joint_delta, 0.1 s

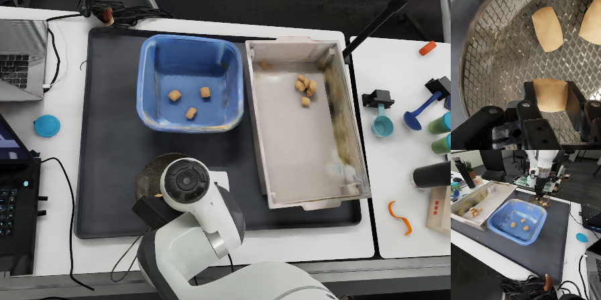R joints 0 -1 26 -155 -4 156 71, 367 181 61, 1 0 -100, 68 73 0, 28. Camera 299 200 855, 23 -16 -96, -3 -99 16

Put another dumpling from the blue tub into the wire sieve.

R498522498486470533532499
